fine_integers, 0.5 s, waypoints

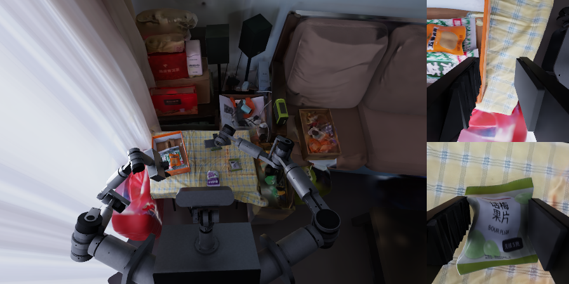R 591 -54 50, 44 6 -90, 13 -99 -1, 52. L 385 211 137, 8 -29 -95, -96 -28 0, 32. Camera -88 -15 1307, 48 -2 -88, -4 -100 0
59078,-5376,5040,-30187,-1895,-7079,5209,38484,21125,13705,23475,-17658,3590,3173

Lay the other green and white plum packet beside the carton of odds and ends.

55462,-15323,7609,-30175,-2104,-7252,4772,38485,21122,13708,23468,-17610,3592,3194
